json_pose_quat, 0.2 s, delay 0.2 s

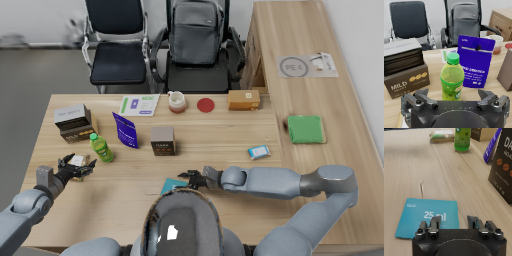R 365 56 13, 19 77 -61, 97 -24 0, 51. L 412 417 187, 79 -21 -57, -26 -97 0, 95. Camera -41 -21 1197, 50 1 -87, 0 -100 -1
{"right": {"position": [0.365, 0.056, 0.013], "rotation": [0.270, -0.706, -0.555, -0.346], "gripper": 0.051}, "left": {"position": [0.412, 0.417, 0.187], "rotation": [0.062, 0.879, -0.115, 0.459], "gripper": 0.095}}

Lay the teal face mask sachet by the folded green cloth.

{"right": {"position": [0.364, 0.055, 0.011], "rotation": [0.270, -0.707, -0.556, -0.345], "gripper": 0.010}}
